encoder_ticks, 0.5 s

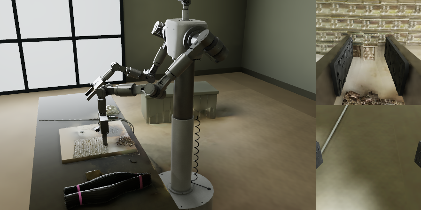R joints 114 -76 -84 -87 16 66 -8, 615 -435 144, 73 -1 -69, 1 -100 3, 94. L joints -131 -100 144 -45 -28 81 -41, 583 173 44, -1 0 -100, -5 -100 0, 32. Torso joints 400. Base. Camera 798 1881 898, -29 -89 -34, -95 31 0
3344,1183,1090,1056,2227,2800,1958,94,556,906,3682,1532,1731,2968,1578,32,400,0,0,2048

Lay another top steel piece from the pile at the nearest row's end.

3344,1183,1090,1056,2227,2800,1958,94,557,925,3683,1448,1730,3026,1552,31,400,0,0,2048
